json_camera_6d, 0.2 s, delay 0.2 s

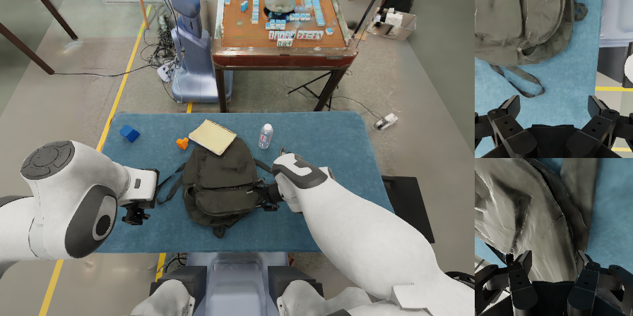R 69 170 790, -68 34 65, 47 88 3, 56. L -269 129 573, 1 39 92, 2 92 -39, 85. Camera 890, -1 -39 -92
{"right": {"position": [0.069, 0.170, 0.790], "rotation": [0.566, -0.324, 0.758, 0.465, 0.885, 0.030], "gripper": 0.056}, "left": {"position": [-0.269, 0.129, 0.573], "rotation": [1.000, -0.021, -0.003, 0.018, 0.920, -0.393], "gripper": 0.085}}

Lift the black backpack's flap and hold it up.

{"right": {"position": [0.077, 0.148, 0.784], "rotation": [0.701, 0.025, 0.713, 0.178, 0.962, -0.208], "gripper": 0.044}, "left": {"position": [-0.269, 0.129, 0.573], "rotation": [1.000, -0.021, -0.003, 0.018, 0.919, -0.393], "gripper": 0.085}}
